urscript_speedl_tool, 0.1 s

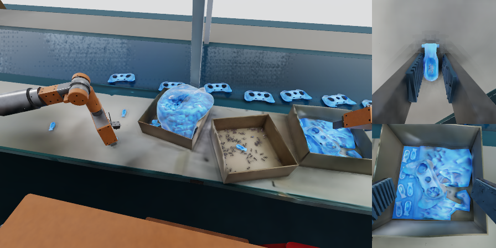R 561 449 388, 10 84 53, 99 -4 -12, 88. L -304 592 433, 0 100 0, 53 0 -85, 21. Base. Head 11 49. Camera 605, 0 75 66, 100 0 0

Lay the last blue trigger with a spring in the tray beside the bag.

speedl(in_tool([0.000, 0.000, 0.000, 0.00, 0.00, 0.00]), a=5) # right
rq_move(0) # right
speedl(in_tool([0.000, 0.000, 0.000, 0.00, 0.00, 0.00]), a=5) # left
rq_move(225) # left
set_base([0.000, 0.000, 0.00])
set_head([0.00, 0.00])
